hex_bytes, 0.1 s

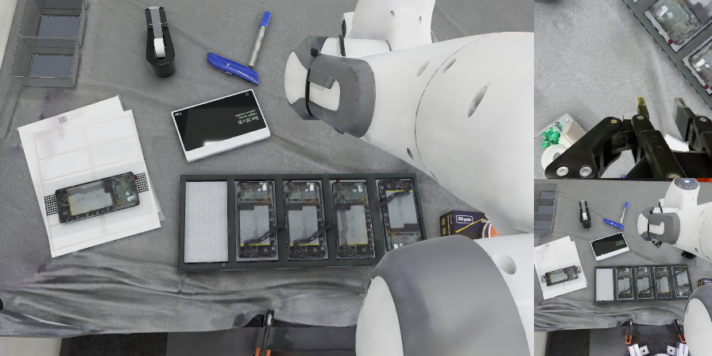R 196 721 385, 5 100 0, -67 3 -74, 31. Camera 899, 6 93 35, 100 -7 0

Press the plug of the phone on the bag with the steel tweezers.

87578080C7FD80574CA1E
